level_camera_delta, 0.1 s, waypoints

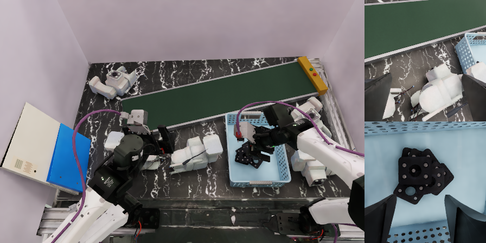R 219 877 415, -52 84 18, 11 -15 98, 65. L -110 737 410, 31 28 91, 92 -31 -22, 92. Camera 968, -4 85 52, 100 5 0

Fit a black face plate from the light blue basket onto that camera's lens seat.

R490499500502497504499 L500500500
